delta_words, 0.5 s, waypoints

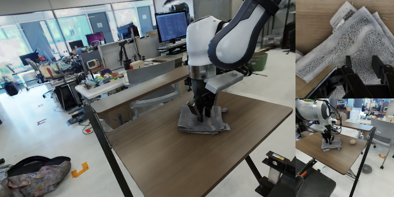R 153 350 514, -1 100 0, -85 -1 -52, 40. Camera 381, -8 40 91, 98 20 0

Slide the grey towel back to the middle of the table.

R right 2 up 51 near 1 tipaway 0 open 48
